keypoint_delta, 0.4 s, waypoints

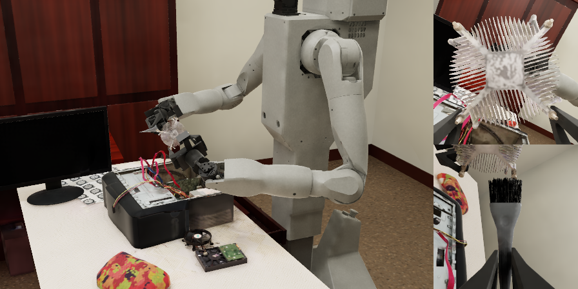R -240 560 1702, -13 8 -99, -47 -88 -1, 13. L -128 577 1583, -51 -20 84, 81 -44 39, 82. Base. Head 0 48. Camera 881, 0 34 94, 100 0 0

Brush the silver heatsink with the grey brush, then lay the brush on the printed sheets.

R505501547468492504476517507 L508492468482541503509531500 B500500500
